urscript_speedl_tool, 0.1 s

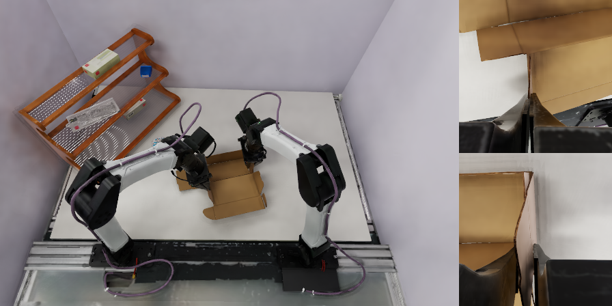R 119 915 511, -6 97 23, 98 1 20, 13. L -36 884 402, 31 94 12, 91 -33 24, 2. Camera 969, 4 85 52, 100 -5 0

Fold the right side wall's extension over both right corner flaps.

speedl(in_tool([-0.003, 0.000, 0.000, 0.00, 0.00, 0.00]), a=5) # right
rq_move(179) # right
speedl(in_tool([0.000, 0.000, 0.000, 0.00, 0.00, 0.00]), a=5) # left
rq_move(255) # left
